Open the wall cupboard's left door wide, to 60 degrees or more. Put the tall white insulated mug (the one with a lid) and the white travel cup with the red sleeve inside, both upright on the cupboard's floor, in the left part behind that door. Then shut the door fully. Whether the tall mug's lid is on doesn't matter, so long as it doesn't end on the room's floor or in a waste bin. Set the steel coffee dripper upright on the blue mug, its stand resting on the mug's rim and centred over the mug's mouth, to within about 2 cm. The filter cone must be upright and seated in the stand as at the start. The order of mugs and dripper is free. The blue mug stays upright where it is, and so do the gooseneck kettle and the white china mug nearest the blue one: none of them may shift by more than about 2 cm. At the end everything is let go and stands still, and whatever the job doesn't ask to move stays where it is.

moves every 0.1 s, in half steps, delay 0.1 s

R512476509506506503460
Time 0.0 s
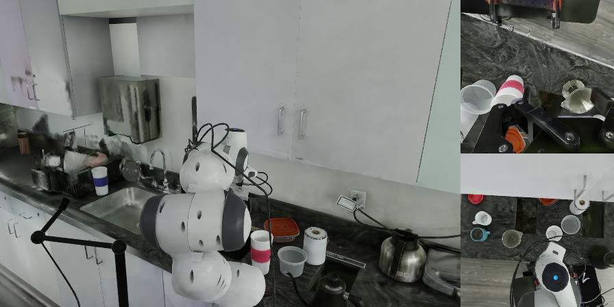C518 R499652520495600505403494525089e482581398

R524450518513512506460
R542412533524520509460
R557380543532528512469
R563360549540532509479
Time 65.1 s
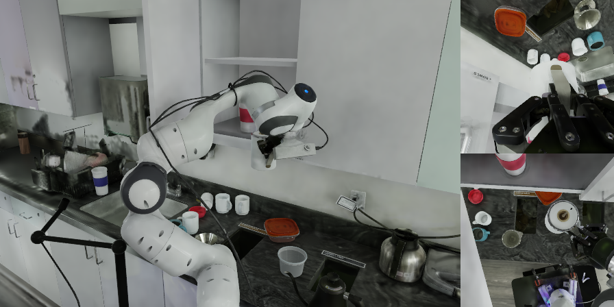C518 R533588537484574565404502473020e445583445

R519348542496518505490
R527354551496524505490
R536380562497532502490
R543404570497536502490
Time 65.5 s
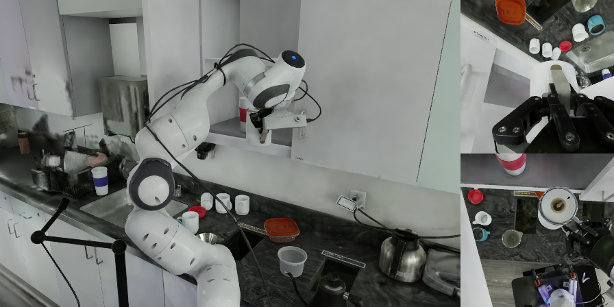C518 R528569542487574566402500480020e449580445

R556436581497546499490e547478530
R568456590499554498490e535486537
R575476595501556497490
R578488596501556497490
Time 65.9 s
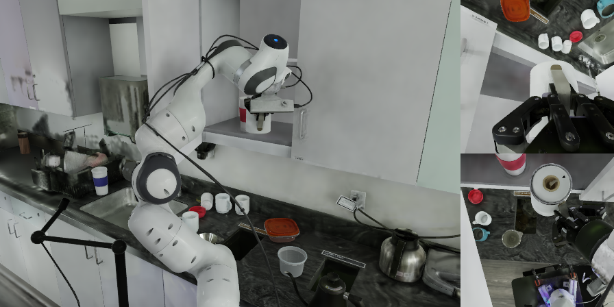C518 R527562553498575566400499499020e451580448

R583496593502552496490
R586500589504550495490
R587498586504542495490
R586496585505536493490
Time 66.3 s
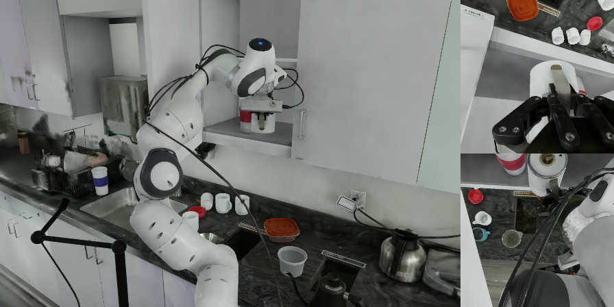C518 R531566567511577563402497521020e451581455

R585494583505530493490
R582490578507524492490e558480533
R573480559508516493490e558476520
R565480545509510495490
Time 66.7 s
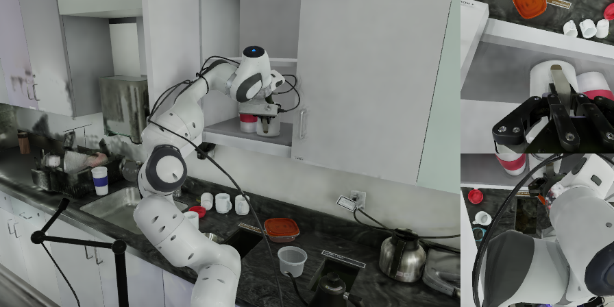C518 R535572579521578560406500533020e452582462

R561480534510506497490
R560480528509506495490
R556484521509506495490
R552484514508506493490
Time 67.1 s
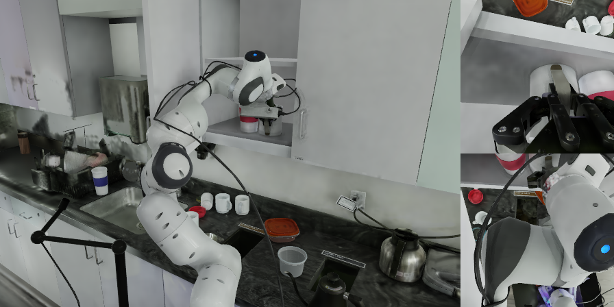C518 R538575583521578559406499535020e455581464

R549486509508506493490
R547484505508506493490
R546490504508504493490
R545496502508504493490
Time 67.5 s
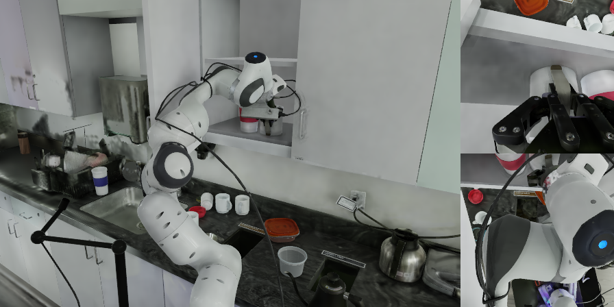C518 R538576584521577560406499535020e455581464

R542502501506504494490
R540506502506504494490
R539504500506504494490
R538500499504504495490
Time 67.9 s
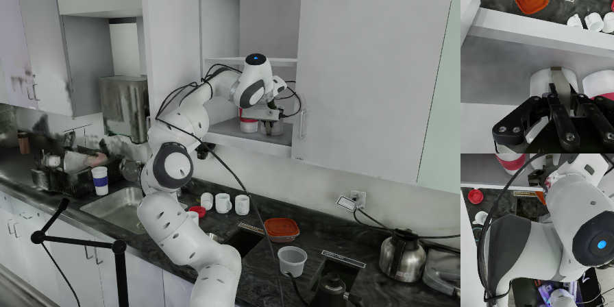C518 R539577585522576561407499536020e455581464

R538498499504504495490
R538498499504502495490
R538498499504502495490
R538498499504502495490
R534498499
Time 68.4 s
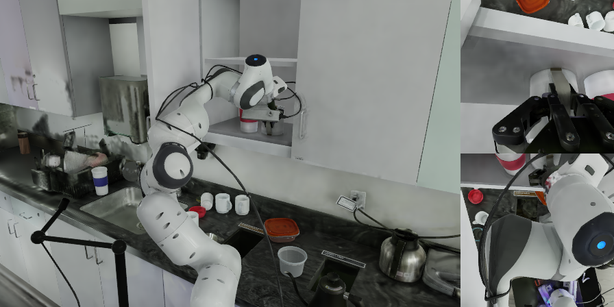C518 R540577585523576561407499536020e455581464

R525498499
R515498498
R509498499
R503498501
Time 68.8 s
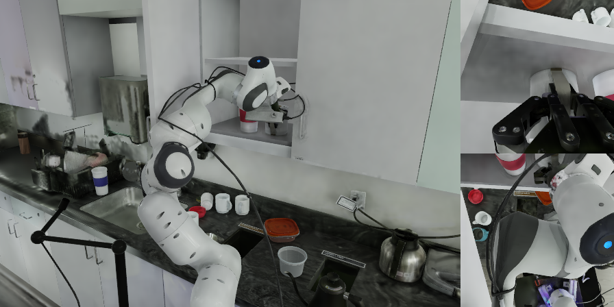C518 R544577585524575562407499537020e455581463

R498496501
R496498500
R496498500
R496498500
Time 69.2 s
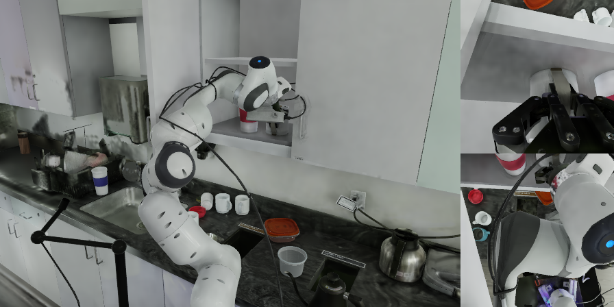C518 R544577584525575562407500537020e456580463

R496498500
R496498500
R496498500500500500529
R496498500500500500529
R496498500500500500529
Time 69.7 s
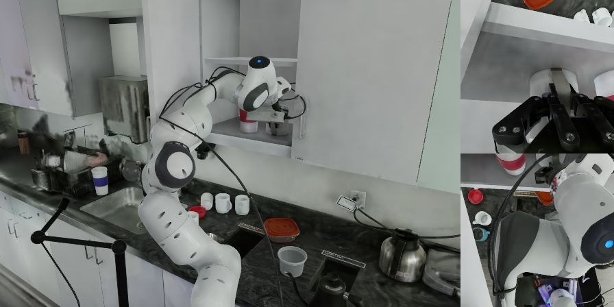C518 R544577585525575562407500537024e456580463

R498498501501500502520
R500498500501502502510
hold
hold
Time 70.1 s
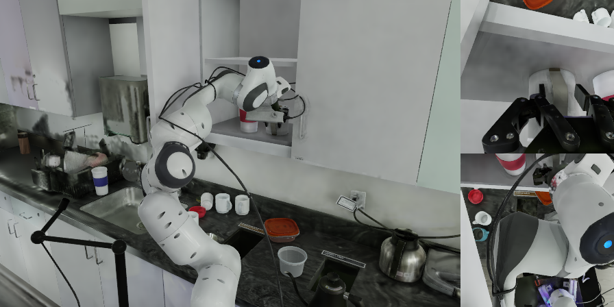C518 R544577585524575562407500536049e456580463

hold
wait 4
R491488477
R484478456
R472470435498500501480
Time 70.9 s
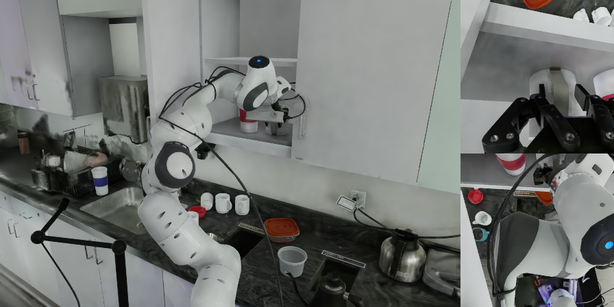C518 R544576584525574562407500537049e455580462

R463468424498498501480
R457488430497492499482
R458510439499484498493
R457546449496472498500
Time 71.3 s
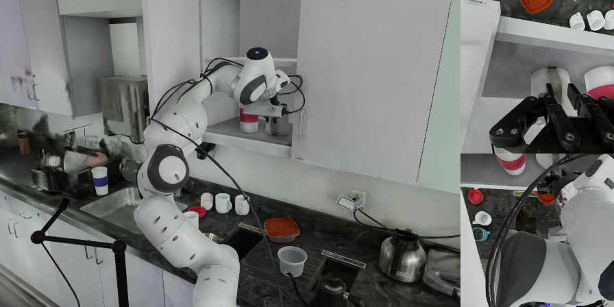C518 R540570575523575562407499537028e453581458

R454572457496460498500
R451590463497452499500e476502435
R452598468499448498500e483500431
R450602473502448499500
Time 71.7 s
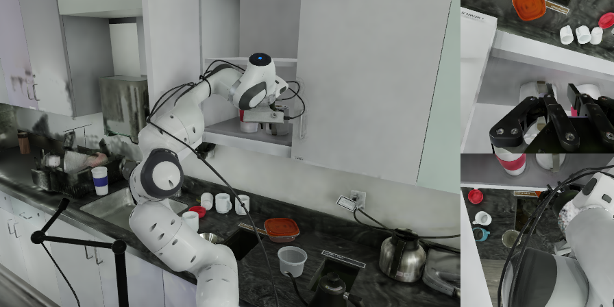C518 R533578569511576564402500518028e450581451

R450604478502450499500
R453604483503452498500
R455604486503454498500
R456604488505458497500
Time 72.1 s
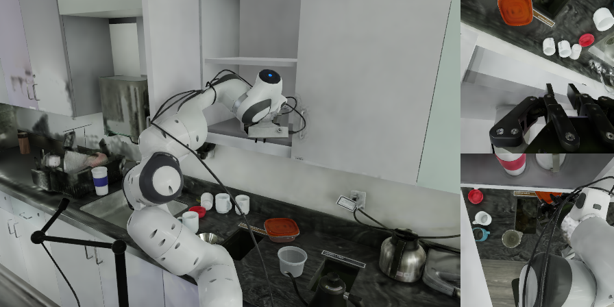C518 R528590567498577564400499498028e449580445

R457604490506460499500
R458604492508466498500
R461604492508470498500
R462604494510474497500e499502454
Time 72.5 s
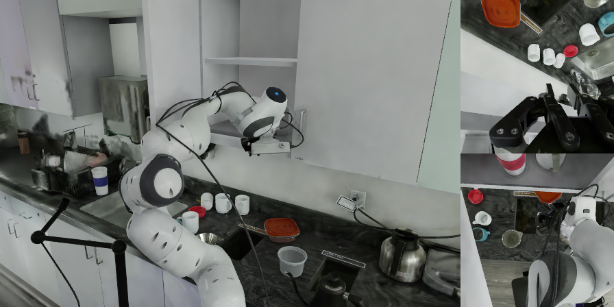C518 R522603566486576563402498480028e449580441

R461604492510476497500e499502454
R461604492511480498500
R462604494511482498500
R464604493511486498500
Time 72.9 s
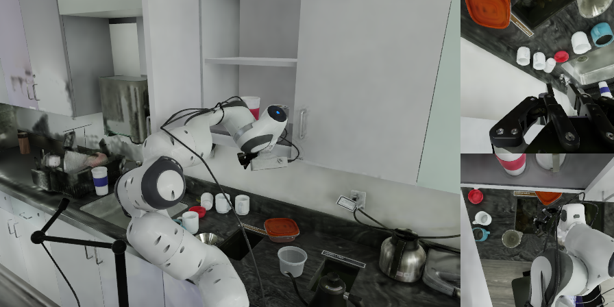C518 R517616566479574563405499470028e450580437

R465606495510488497500
R464608493510492497500
R464608493509494495500
R462608490509496495500
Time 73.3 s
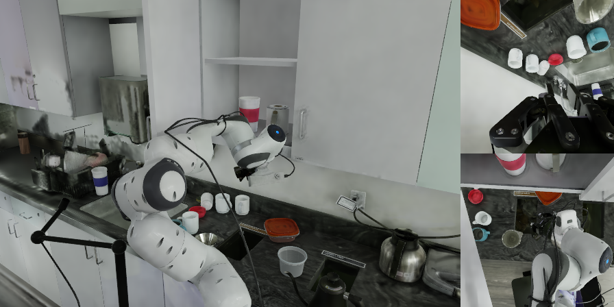C518 R512631566474571565407498464028e450580434

R463608487506496494500e495506468
R462608485506496494500e496506470
R461606483505496493500
R460606482503496494500
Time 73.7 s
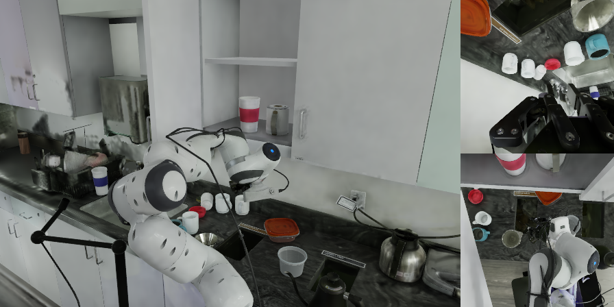C518 R508643566473570566407498463028e450581432

R461608481503496494500
R460606479501496495500
R460606479500494493500
R460606475500494493500
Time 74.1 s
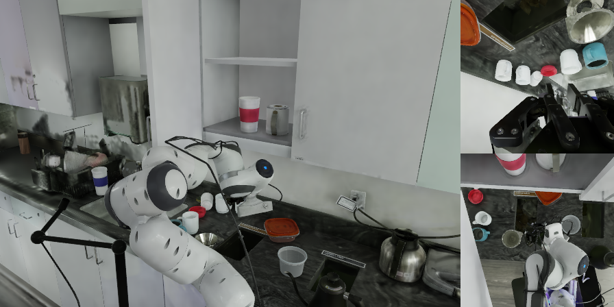C518 R502656564472569566407499462028e449581430

R459606473500494493500
R459606468500494493500e521488492
R459604466500492493500e525486495
R457602462500492493500
